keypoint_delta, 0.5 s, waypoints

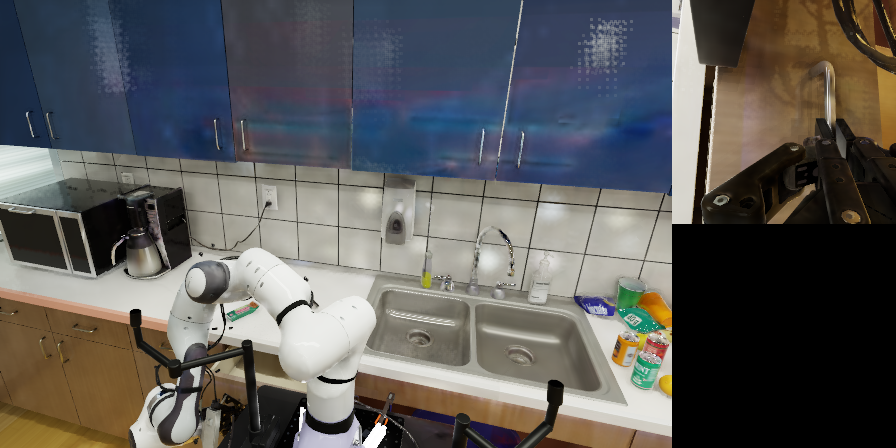R -285 1037 987, 73 31 61, -8 93 -37, 9. Camera 1102, 0 37 93, 100 0 0

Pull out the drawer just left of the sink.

R497500493501510494501494501
